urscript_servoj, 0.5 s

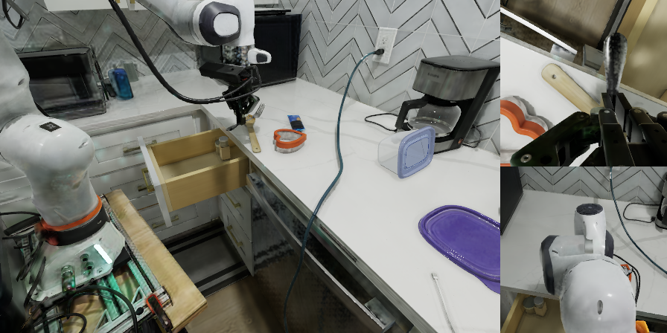R joints 23 -6 -26 -130 -4 123 -10, 498 -32 85, -3 -1 -100, -15 99 -1, 10. Camera 29 -605 418, 54 62 -57, 74 -67 -2
servoj([0.4039, -0.1102, -0.4562, -2.2632, -0.0690, 2.1520, -0.1786])
rq_move(226)

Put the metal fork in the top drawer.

servoj([0.4565, -0.2240, -0.3216, -2.3954, -0.0853, 2.1909, 0.1790])
rq_move(255)
